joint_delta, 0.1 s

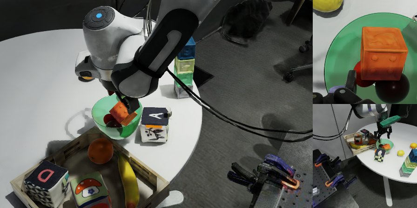R joints -5 34 0 -111 -31 149 -51, 640 -94 125, 10 -29 -95, -95 27 -18, 85. Camera 149 545 830, 38 -64 -66, -86 -51 0

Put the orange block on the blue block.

R505529489521490516509501
